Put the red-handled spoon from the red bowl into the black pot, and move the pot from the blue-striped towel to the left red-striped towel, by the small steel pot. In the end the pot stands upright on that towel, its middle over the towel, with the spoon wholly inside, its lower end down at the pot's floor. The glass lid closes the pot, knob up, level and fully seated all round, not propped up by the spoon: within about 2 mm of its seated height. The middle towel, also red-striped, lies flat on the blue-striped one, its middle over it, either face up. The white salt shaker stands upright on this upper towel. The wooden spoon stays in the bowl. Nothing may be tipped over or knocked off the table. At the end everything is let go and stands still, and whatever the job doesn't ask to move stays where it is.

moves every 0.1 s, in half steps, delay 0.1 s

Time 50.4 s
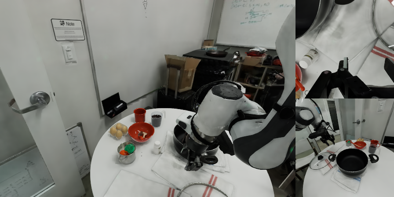C528 R536624349486597521509522403064e599472305

R430516581519442509500
R428516581519442509500
R429516579516442511494
R427516576516442511494
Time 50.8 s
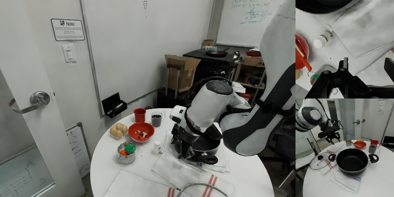C528 R527622363476594525537532413060e600477314

R426516574516442513495
R424516574516442513500
R422516571516442513500
R422516571516442513500
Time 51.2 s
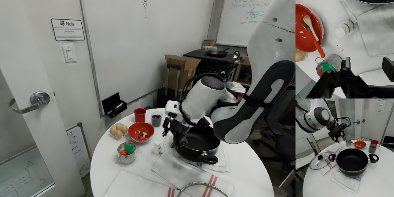C528 R521621373468591525555539426058e603482323

R422514573516442513500
R422514573516442513500
R426516572514446513500
R431520567514452511500
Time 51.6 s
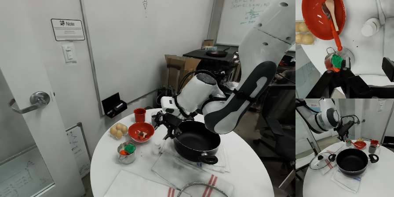C528 R513620384458588522571547447058e609489336

R439520554510460510500
R444532539508472510495
R449540523505480507495
R455544514503486507500
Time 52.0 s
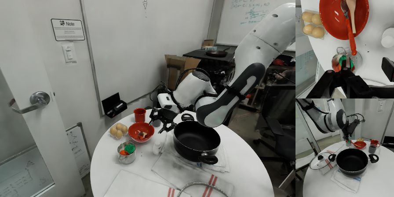C528 R508620392453586519577551461052e615498345

R458542509503488507500
R464538510501490506500
R470534511501492504500
R474532511501494504500
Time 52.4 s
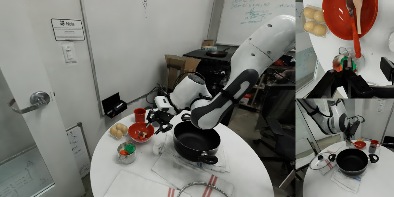C528 R504624393451586517578552465052e615504347

R474530511501494504500
R476528508501494504500
R481526505501496504500
R485522503
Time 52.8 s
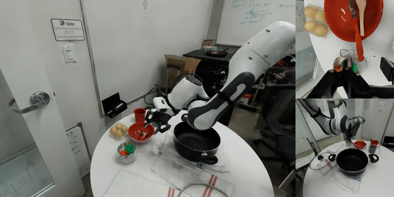C528 R502625394451585517579552467052e616508347

R488520500
R488518498
R489516496
R491516496
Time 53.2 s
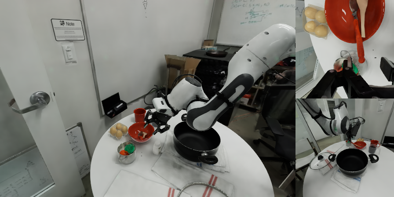C528 R501626395450585517579553468052e616510347

R492512499
R496506501
hold
R500496502
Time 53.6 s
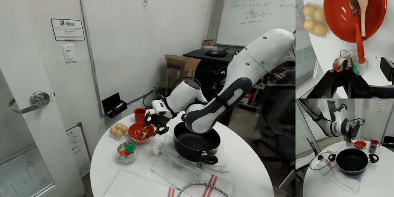C528 R500629394449585517578553468052e616513347

R500494500
R500496498
R501496496
R503498496
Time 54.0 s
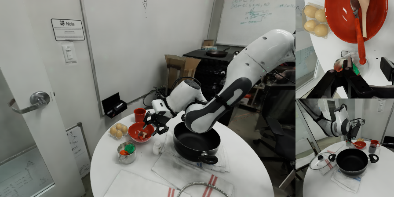C528 R500628395449584517578554468052e616514347

R503498496
R503498496
R503498496
R503498496
R488522498498490498488
R478542498497484495488
R471554501495482495491
R470560511494486497492
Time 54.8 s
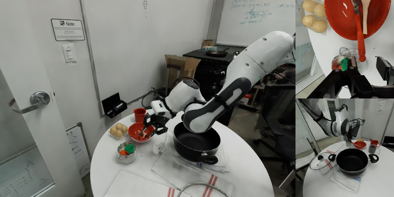C528 R498630393450586513582552474040e616517347

R470562517496490497492
R474558518496492499493
R477550516496494499500
R481540513
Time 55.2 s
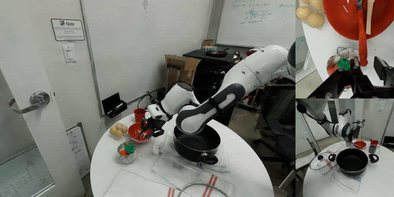C528 R495636393450586509584551479032e617527346

R484534511
R484532509e471544458
R485526505e471534460
R485526505
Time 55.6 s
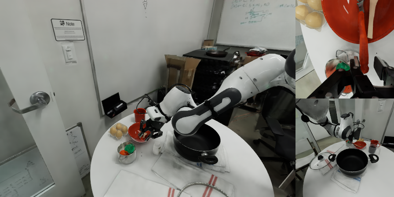C528 R494640394449586507584551479032e615533343

R485524505
R489524506
R495522507
R497520506
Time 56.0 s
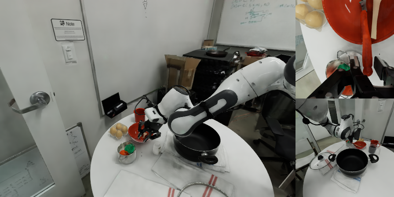C528 R492641394449586508584551480032e613535340

R499516504
R500512502
R500512502
R500510500
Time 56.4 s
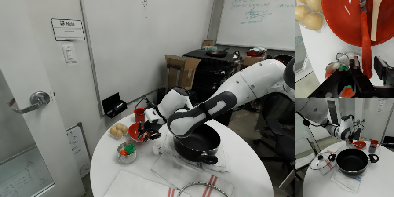C528 R492642395450586508584551480032e613537339

R498510500498502498468
R498508500498500498468
R500504502500500498471
R501502504500500500482
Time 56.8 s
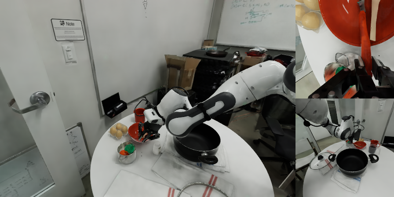C528 R491643395450587507584550479014e612538338

R502500502500500500487
R504500503500500500487
R502500500500500500487
hold
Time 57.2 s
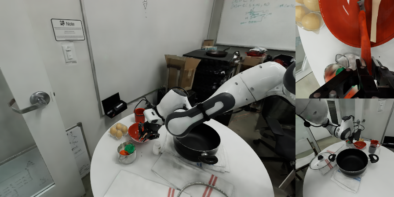C528 R491643395450587508584550479014e612538338

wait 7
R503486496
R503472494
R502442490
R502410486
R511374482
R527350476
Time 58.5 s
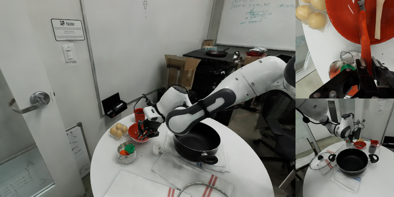C528 R490635395449586508583551479014e612529341

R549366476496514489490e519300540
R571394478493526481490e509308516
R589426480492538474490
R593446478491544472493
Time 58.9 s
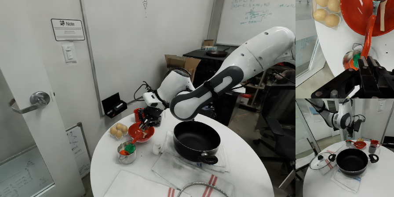C528 R494619395455588511584546471001e613510344

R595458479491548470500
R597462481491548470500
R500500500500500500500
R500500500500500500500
